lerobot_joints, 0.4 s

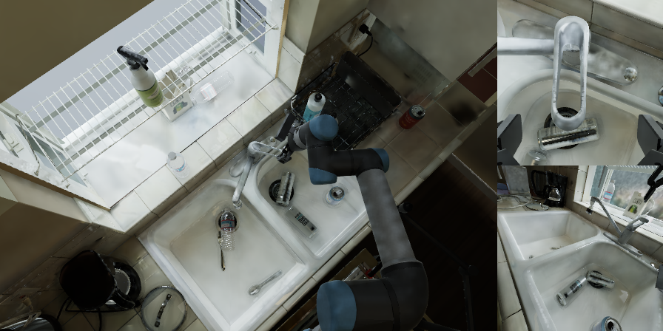R joints -217 -69 88 -119 -73 -58, 655 -239 232, 31 13 -94, 38 -93 -1, 85. Camera 416 135 1399, 22 -19 -96, -66 -75 0
{"j1.pos": -217.2, "j2.pos": -68.6, "j3.pos": 87.8, "j4.pos": -119.3, "j5.pos": -73.0, "j6.pos": -57.9, "grip.pos": 100}

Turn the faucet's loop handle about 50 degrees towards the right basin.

{"j1.pos": -217.8, "j2.pos": -71.0, "j3.pos": 84.9, "j4.pos": -114.1, "j5.pos": -72.8, "j6.pos": -58.5, "grip.pos": 100}
